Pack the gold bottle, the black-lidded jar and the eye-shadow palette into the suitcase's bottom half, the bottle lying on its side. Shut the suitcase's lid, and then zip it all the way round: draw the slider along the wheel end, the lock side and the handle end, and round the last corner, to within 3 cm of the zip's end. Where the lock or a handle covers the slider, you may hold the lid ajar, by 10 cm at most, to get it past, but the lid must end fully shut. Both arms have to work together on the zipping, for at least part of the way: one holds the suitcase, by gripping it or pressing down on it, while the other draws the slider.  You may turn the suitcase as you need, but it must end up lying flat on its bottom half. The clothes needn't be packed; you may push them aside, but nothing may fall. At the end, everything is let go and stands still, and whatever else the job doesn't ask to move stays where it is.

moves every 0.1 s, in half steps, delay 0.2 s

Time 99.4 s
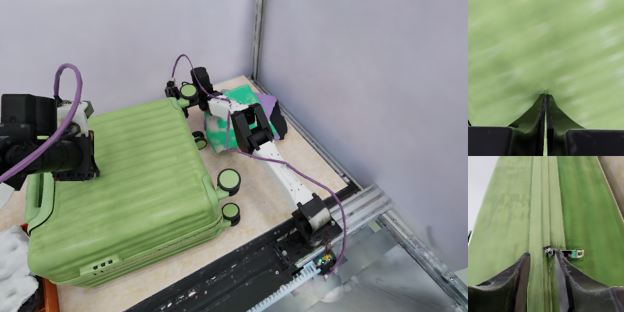C553 R437655410413500451503600495028 L421623334499579562600500501000

R511438509513500510500 L500532491488500500500
R509438508513500510500 L500532491488500500500
R507440504511500509500 L500532491488500500500
R504444505509500508500 L500532491488500500500
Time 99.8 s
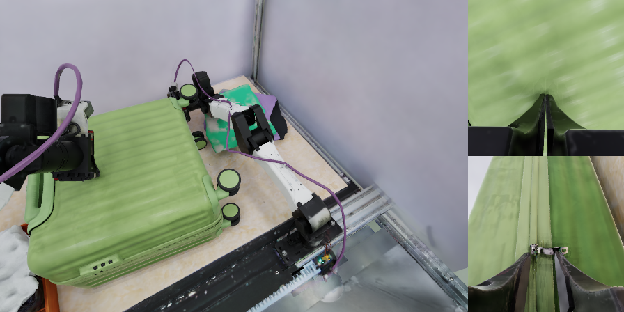C553 R437658410413501451505600493028 L421623334499579562600500501000

R503452502508500507500 L500532491488500500500
R500474500 L500532491488500500500
L500532491488500500500
R497516501 L500532491488500500500
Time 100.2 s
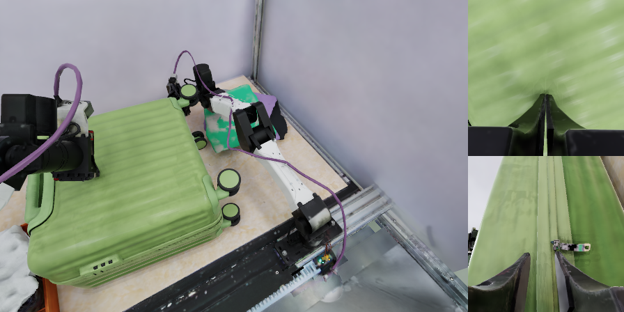C553 R438650411413500451500600498028 L421623334499579562600500501000

R497522501494502494500 L500532491488500500500
R497522501496502495500 L500532491488500500500
R497522501496502495500 L500532491488500500500
R499518502 L500532491488500500500
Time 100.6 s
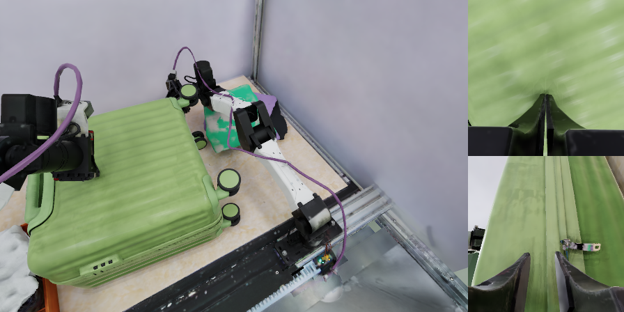C553 R439648411413499451500600499028 L421623334499579562600500501000

R497514501 L500532491488500500500
R497510501 L500532491488500500500
R498506503 L500532491488500500500
R498504503 L500532491488500500500
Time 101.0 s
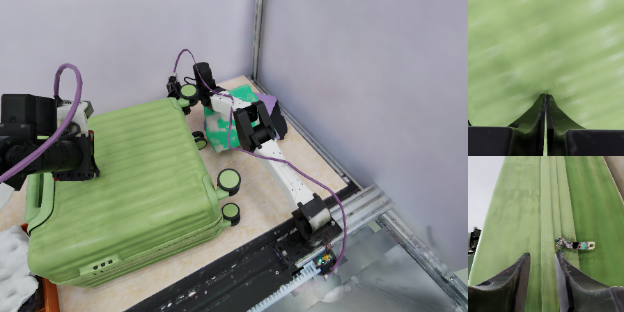C553 R439650411413500451501600497028 L421623334499579562600500501000

L500532491488500500500
L500532491488500500500
L500532491488500500500
R498512499 L500532491488500500500
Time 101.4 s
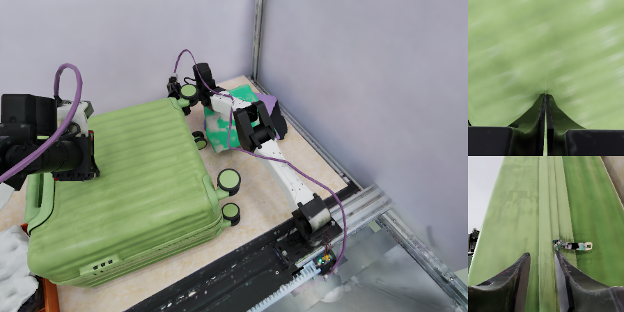C553 R439651411412500452502600497028 L421623334499579562600500501000

R497524498 L500532491488500500500
R496538495500500500506 L500532491488500500500
R496548495500500500506 L500532491488500500500
R497548494498498499505 L500532491488500500500
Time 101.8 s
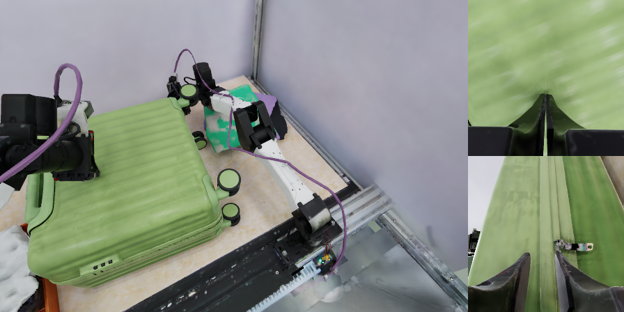C553 R438650411412500452501600498029 L421623334499579562600500501000

R497548494 L500532491488500500500
R489546487493498496500 L500532491488500500500
R480544482493498496500 L500532491488500500500
R471538474495498497500 L500532491488500500500
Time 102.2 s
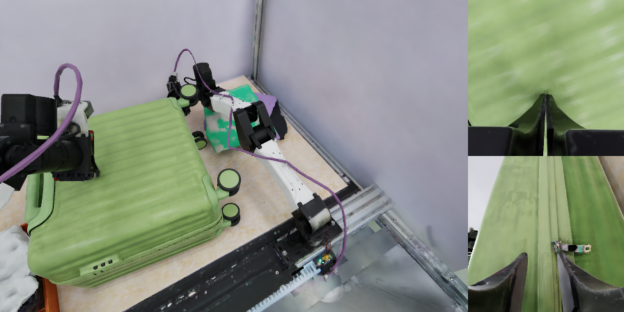C553 R438651411412500452500600500034 L421623334499579562600500501000

R461538467493498496500 L500532491488500500500
R468540463491498495500 L500532491488500500500
R479540465490498494500 L500532491488500500500
R492536470490498494500 L500532491488500500500
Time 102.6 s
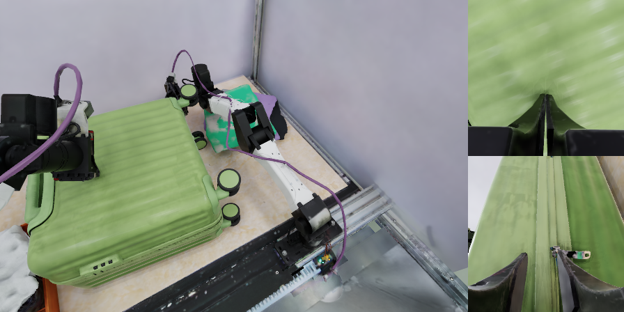C553 R436651410412500452499600502034 L421623334499579562600500501000

R499514477495500497500 L500532491488500500500
R502492480 L500532491488500500500
R500482479 L500532491488500500500
R501484482 L500532491488500500500
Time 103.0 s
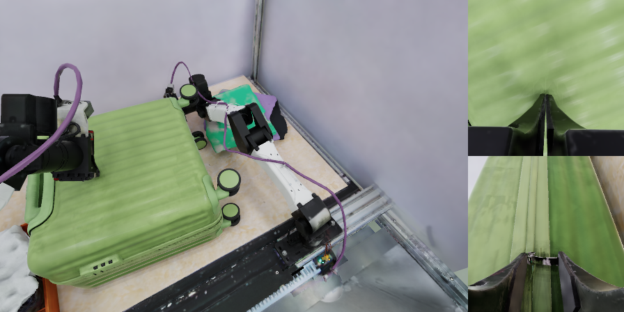C553 R434659406412501452503600496035 L421623334499579562600500501000

R498482483 L500532491488500500500
R497482489 L500532491488500500500
R496484491 L500532491488500500500
R494482494 L500532491488500500500
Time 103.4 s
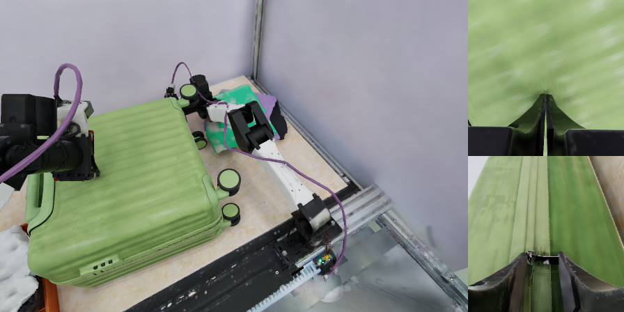C553 R435659406412501453502600497035 L421623334499579562600500501000

R492482498 L500532491488500500500
R492484498 L500532491488500500500
R494496494 L500532491488500500500
R496512491493496496500 L500532491488500500500
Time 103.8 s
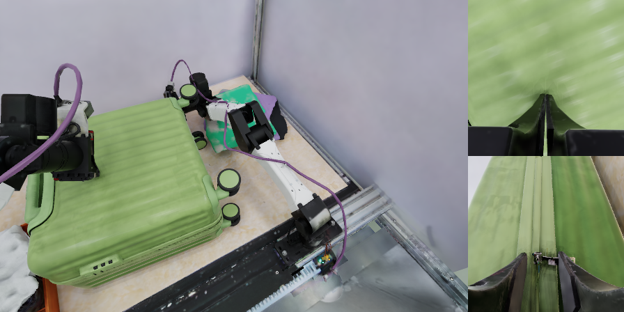C553 R434656407412500453501600499035 L421623334499579562600500501000

R497520489491496495500 L500532491488500500500
R497518489493496496500 L500532491488500500500
R497518489493496496500 L500532491488500500500
R499518490493496496500 L500532491488500500500
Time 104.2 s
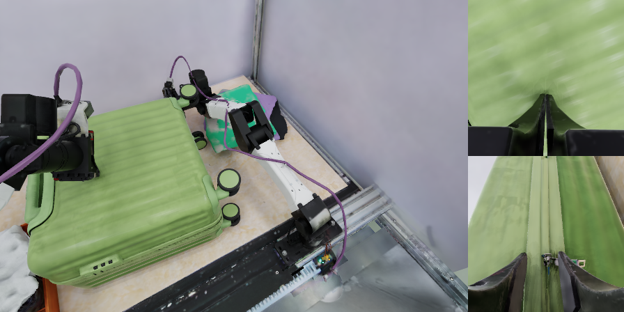C553 R434654407412500453500600501035 L421623334499579562600500501000

R499518490493496496500 L500532491488500500500
R499516490495496497500 L500532491488500500500
R499512493 L500532491488500500500
R500504496 L500532491488500500500
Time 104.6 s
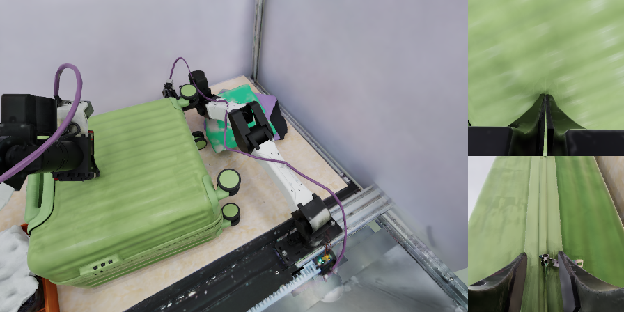C553 R434655406412500453501600498035 L421623334499579562600500501000

L500532491488500500500
L500532491488500500500
L500532491488500500500
L500532491488500500500
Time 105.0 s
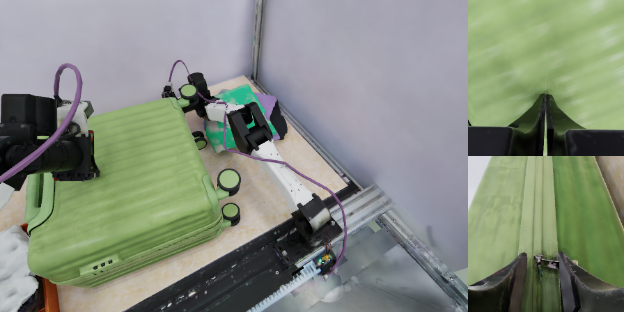C553 R433656405412500452502600497035 L421623334499579562600500501000

L500532491488500500500
R501496503 L500532491488500500500
R501496503502500501495 L500532491488500500500
R501496503502502501495 L500532491488500500500
R501496503502500501495 L500532491488500500500
R501496503502502501495 L500532491488500500500
R501496503502500501495 L500532491488500500500
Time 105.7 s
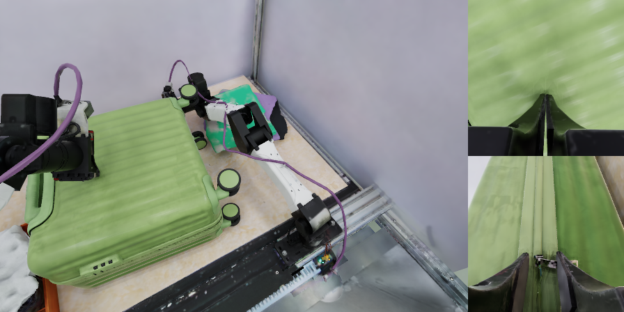C553 R433656405413500451502600497031 L421623334499579562600500501000

R501498503502500501495 L500532491488500500500
R501496503502500501495 L500532491488500500500
R501498503502500501495 L500532491488500500500
R502500501500500500495 L500532491488500500500
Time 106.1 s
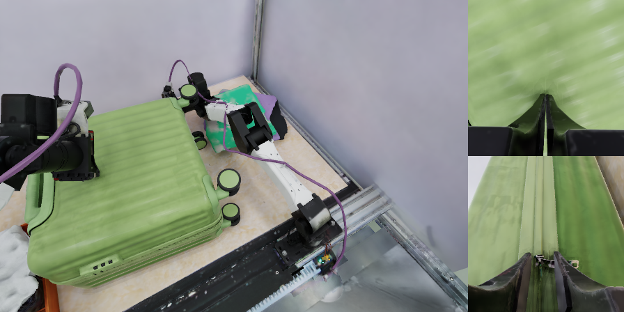C553 R433656405413500451502600497025 L421623334499579562600500501000

R502500501500500500495 L500532491488500500500
R502502501500500500495 L500532491488500500500
R502502501500500500495 L500532491488500500500
R502502501500500500495 L500532491488500500500
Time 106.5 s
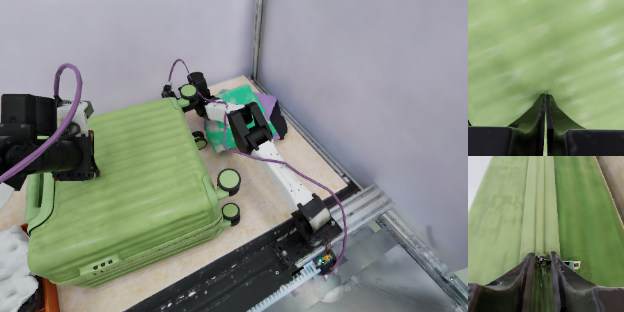C553 R433656406413500451501600498018 L421623334499579562600500501000

R502502501500500500495 L500532491488500500500
R502502501500500500495 L500532491488500500500
R502502501500502500495 L500532491488500500500
R500500500500502500495 L500532491488500500500
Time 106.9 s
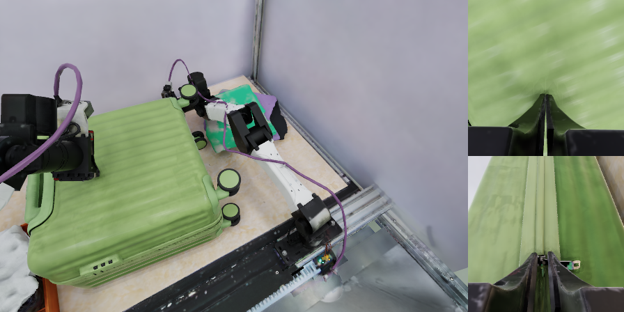C553 R433656405413500451501600498013 L421623334499579562600500501000

R500500500500500500495 L500532491488500500500
R500500500498500499508 L500532491488500500500
L500532491488500500500
L500532491488500500500
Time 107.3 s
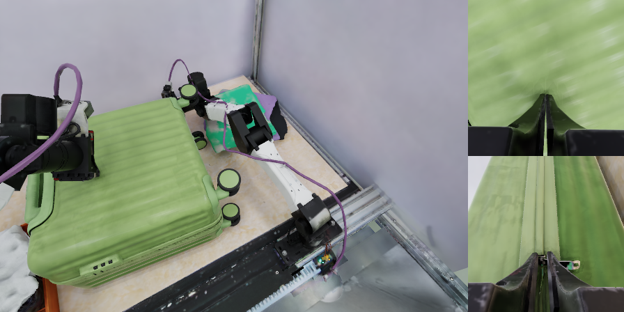C553 R433656405413500451501600498012 L421623334499579562600500501000

L500532491488500500500
L500532491488500500500
L500532491488500500500
L500532491488500500500
L500532491488500500500
L500532491488500500500
L500532491488500500500
L500532491488500500500
L500532491488500500500
L500532491488500500500
L500532491488500500500
R504488505507502504504 L500532491488500500500
R507474508512502507500 L500532491488500500500
R513468514516508509500 L500532491488500500500
R519460520518512508500 L500532491488500500500
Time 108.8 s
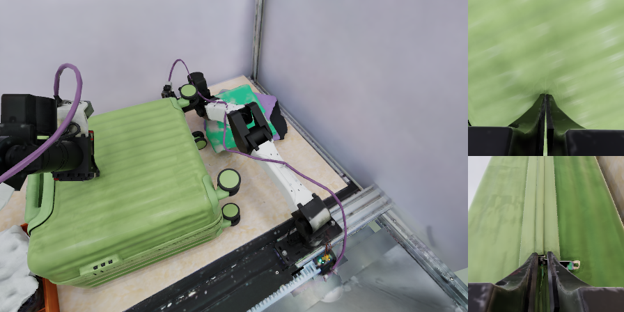C553 R433656405413500451501600498012 L421623334499579562600500501000

R528454527520520509500 L500532491488500500500
R536448534521526507500 L500532491488500500500
R540456534518530505500 L500532491488500500500
R540464534515530502500 L500532491488500500500
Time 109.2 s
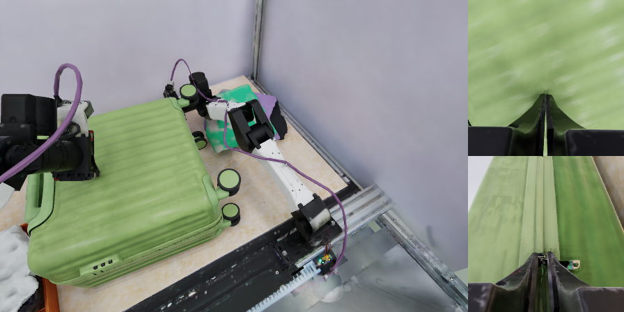C553 R435656406411501455502600499012 L421623334499579562600500501000

R536464534514530503500 L500532491488500500500
R531464534514530503500 L500532491488500500500
R529466530512530502500 L500532491488500500500
R525470528511530501500 L500532491488500500500
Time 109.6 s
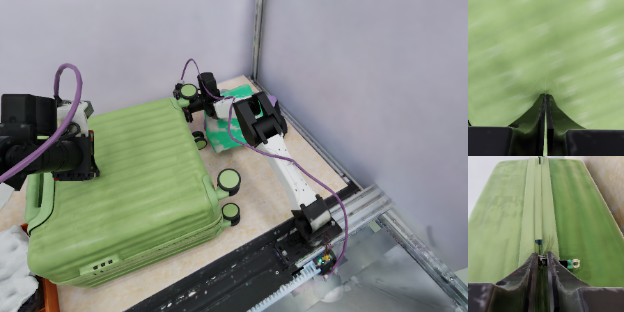C553 R440656408407503465504600499012 L421623334499579562600500501000

R523472525509530500500 L500532491488500500500
R521474524509530500500 L500532491488500500500
R520472525507530499500 L500532491488500500500
R520472525507528499500 L500532491488500500500
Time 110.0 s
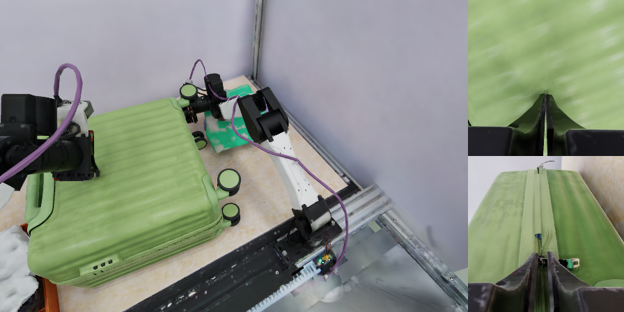C553 R443656409403505475505600500012 L421623334499579562600500501000

R518472524507528499500 L500532491488500500500
R519474523505530498500 L500532491488500500500
R519474523505530498500 L500532491488500500500
R520476521505530498500 L500532491488500500500
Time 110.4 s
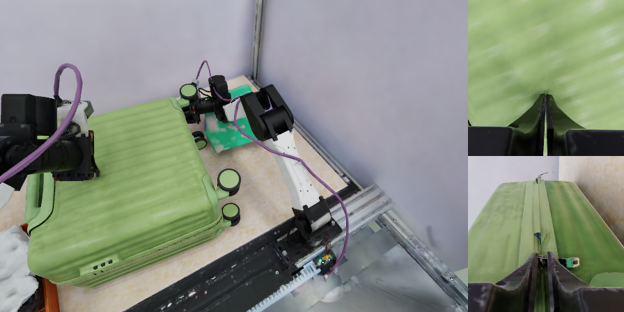C553 R445656410401506484506600501012 L421623334499579562600500501000

R520476521504528498500 L500532491488500500500
R521478519504528498500 L500532491488500500500
R520478518504528498500 L500532491488500500500
R520480518504528498500 L500532491488500500500
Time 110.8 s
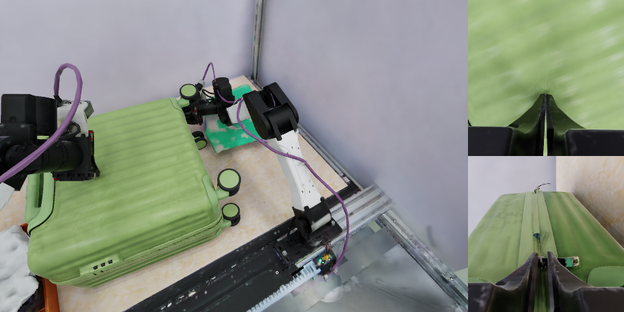C553 R447656411400508495508600500012 L421623334499579562600500501000

R520480518504528498500 L500532491488500500500
R520478518503526499500 L500532491488500500500
R521480516503528499500 L500532491488500500500
R521480516503528499500 L500532491488500500500
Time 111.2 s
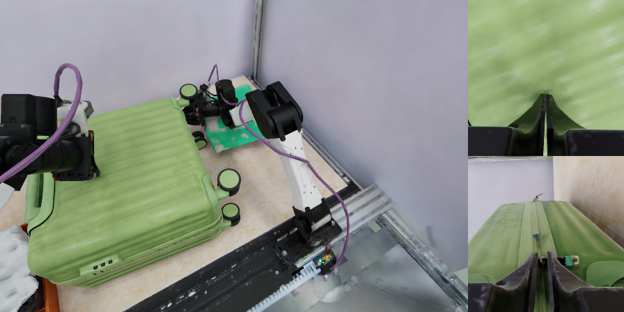C553 R449656411401510504510600499012 L421623334499579562600500501000

R522480515504528498500 L500532491488500500500
R519480515502528497500 L500532491488500500500
R518482513502526497500 L500532491488500500500
R518482513502526497500 L500532491488500500500
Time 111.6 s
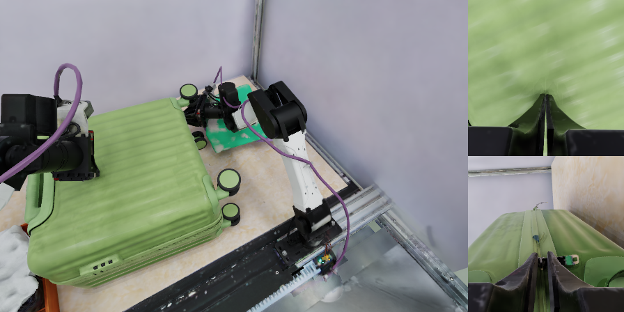C553 R451656411401511513511599498012 L421623334499579562600500501000

R516482512503526499500 L500532491488500500500
R516482512503528499500 L500532491488500500500
R515482511504528498500 L500532491488500500500
R515484513502530497500 L500532491488500500500
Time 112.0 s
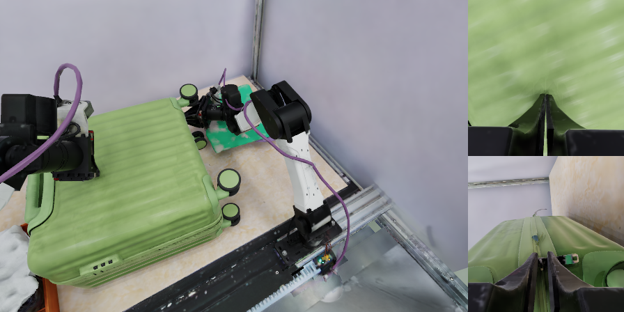C553 R453656411403512521512599496012 L421623334499579562600500501000

R515484513502530497500 L500532491488500500500
R515484513502528497500 L500532491488500500500
R515484513503528499500 L500532491488500500500
R515484513503528499500 L500532491488500500500
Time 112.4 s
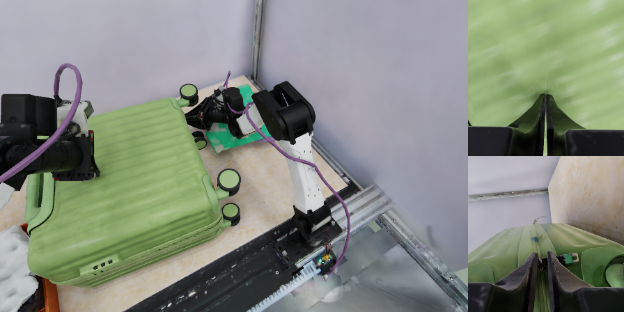C553 R455656410405514529513599494012 L421623334499579562600500501000

R516484512503528499500 L500532491488500500500
R516484512504530498500 L500532491488500500500
R517484510504530498500 L500532491488500500500
R517486510504530498500 L500532491488500500500
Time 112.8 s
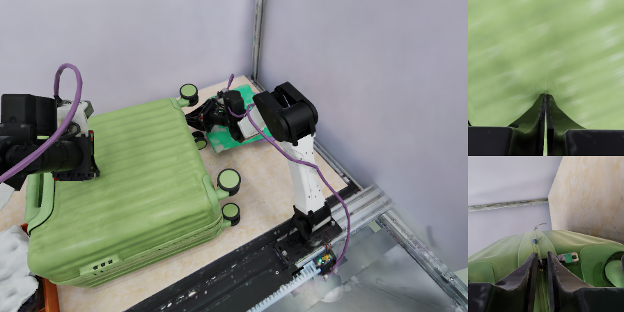C553 R456656410408514537513599493012 L421623334499579562600500501000

R517486510503528499500 L500532491488500500500
R517486510503528499500 L500532491488500500500
R517486510503528499500 L500532491488500500500
R518488508504528498500 L500532491488500500500
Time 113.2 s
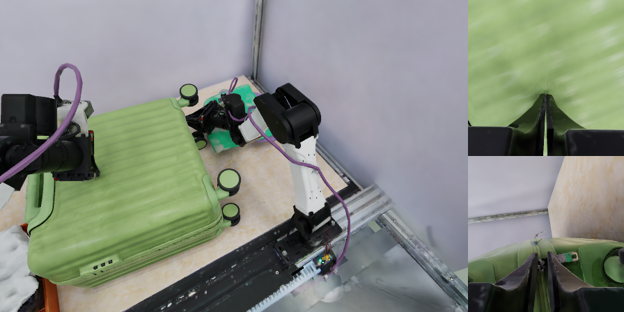C553 R458656409412515545513599491012 L421623334499579562600500501000

R518488508504528498500 L500532491488500500500
R518488508504528498500 L500532491488500500500
R518488505504528498500 L500532491488500500500
R519490504504528498500 L500532491488500500500
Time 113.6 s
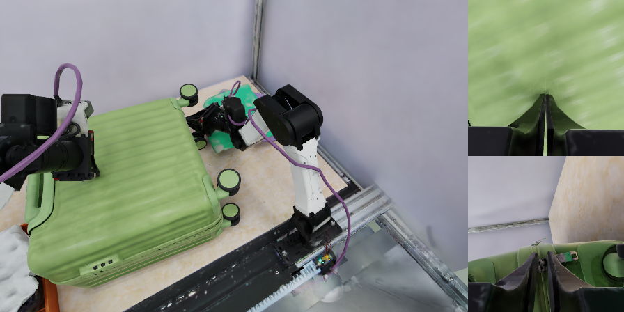C553 R459656409416516551512599490012 L421623334499579562600500501000

R520490502504526498500 L500532491488500500500
R520490502503526499500 L500532491488500500500
R520490502503524499500 L500532491488500500500
R520490502503526499500 L500532491488500500500
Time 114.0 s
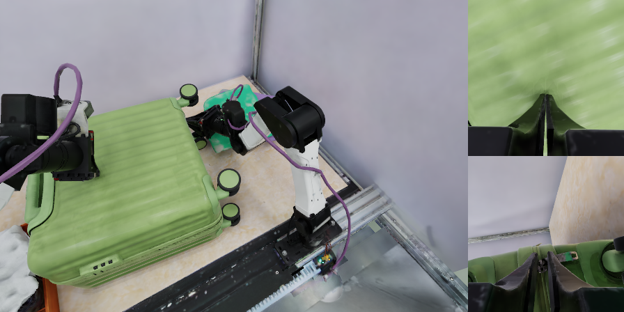C553 R460656408420516558512599489012 L421623334499579562600500501000

R520490502504526498500 L500532491488500500500
R520490502504526498500 L500532491488500500500
R521490503504526498500 L500532491488500500500
R522490501504528498500 L500532491488500500500
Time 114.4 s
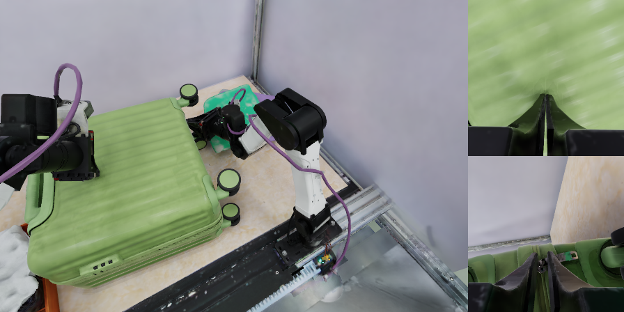C553 R461656407425516564511599488012 L421623334499579562600500501000

R522492498502526497500 L500532491488500500500
R521492496501526498500 L500532491488500500500
R514498487501518498500 L500532491488500500500
R508504482500512496500 L500532491488500500500
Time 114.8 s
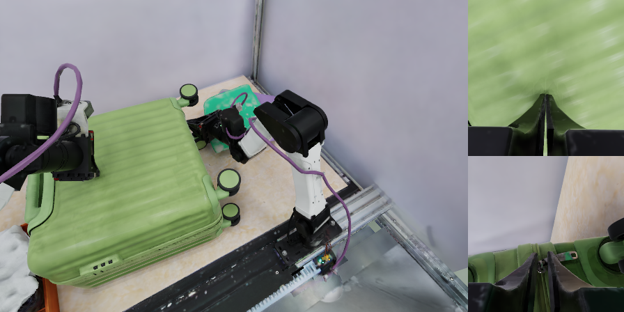C553 R462656406430516569511599488012 L421623334499579562600500501000

R506504485500508496500 L500532491488500500500
R505502487500506496500 L500532491488500500500
R504502489500504496500 L500532491488500500500
R504504489 L500532491488500500500
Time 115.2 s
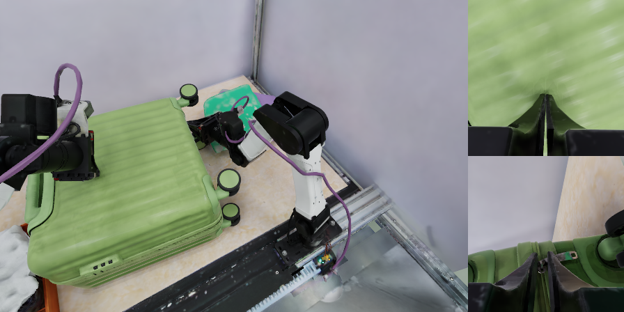C553 R463656405433516573510599487012 L421623334499579562600500501000

R504502489 L500532491488500500500
R504502489 L500532491488500500500
R503502490 L500532491488500500500
R503502495 L500532491488500500500
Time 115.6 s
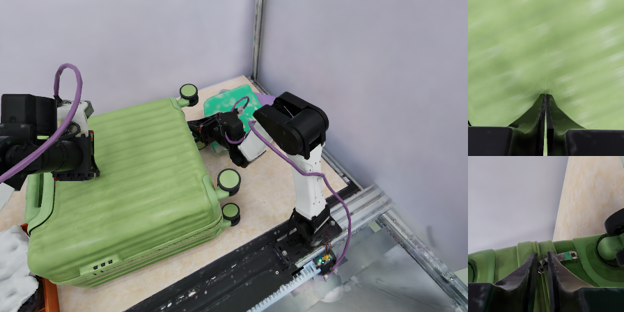C553 R463656404434516573510599487012 L421623334499579562600500501000

L500532491488500500500
L500532491488500500500
L500532491488500500500
L500532491488500500500
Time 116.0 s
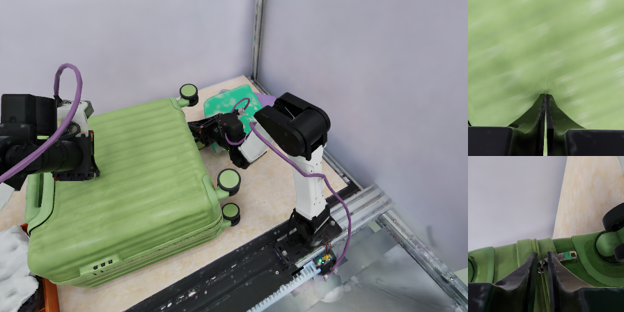C553 R463656403435517574510599487012 L421623334499579562600500501000

L500532491488500500500
R508494502503508499500 L500532491488500500500
R516484504503516502500 L500532491488500500500
R519484499503518502500 L500532491488500500500
R519486495505518503500 L500532491488500500500
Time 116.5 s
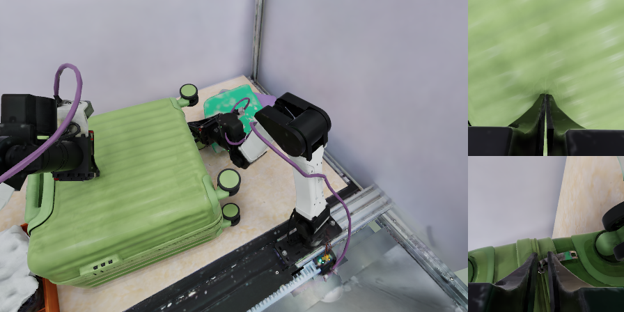C553 R463656403436517574511598486012 L421623334499579562600500501000

R518484492504518505500 L500532491488500500500
R518482489506516506500 L500532491488500500500
R519480488505516507500 L500532491488500500500
R518478485505514507500 L500532491488500500500
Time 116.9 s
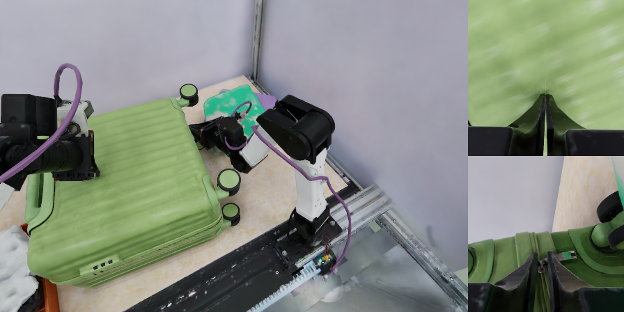C553 R465656400440518578512598486012 L421623334499579562600500501000

R518476480506512510500 L500532491488500500500
R520476477506510510500 L500532491488500500500
R520476472506508510500 L500532491488500500500
R521476471506508510500 L500532491488500500500
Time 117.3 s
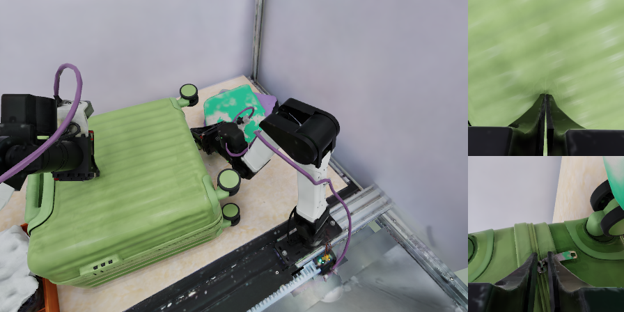C553 R467656396443518580512598486012 L421623334499579562600500501000

R522478469504508509500 L500532491488500500500
R521482468504506509500 L500532491488500500500
R518486469504504509500 L500532491488500500500
R517490470502504508500 L500532491488500500500
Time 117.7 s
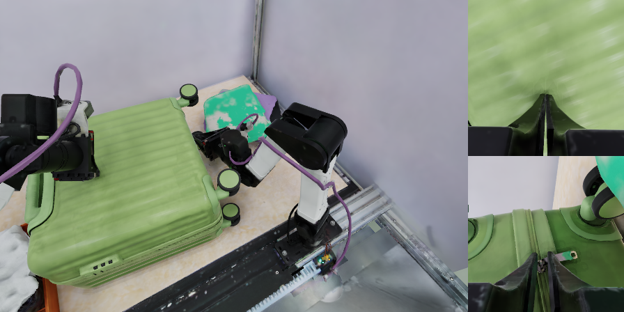C553 R470656390444519581512598486012 L421623334499579562600500501000

R515492474502502508500 L500532491488500500500
R512494475502502505500 L500532491488500500500
R509498480 L500532491488500500500
R507502483498500503500 L500532491488500500500
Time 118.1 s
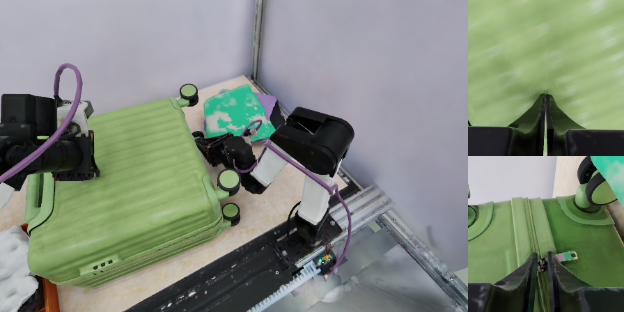C553 R473656384444518581512598486013 L421623334499579562600500501000

R503502490 L500532491488500500500
R501502494 L500532491488500500500
L500532491488500500500
L500532491488500500500
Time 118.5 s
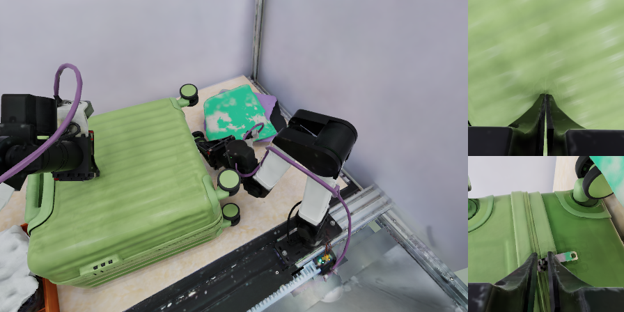C553 R474656382444518581512598487013 L421623334499579562600500501000

L500532491488500500500
L500532491488500500500
L500532491488500500500
L500532491488500500500
L500532491488500500500
L500532491488500500500
L500532491488500500500
L500532491488500500500
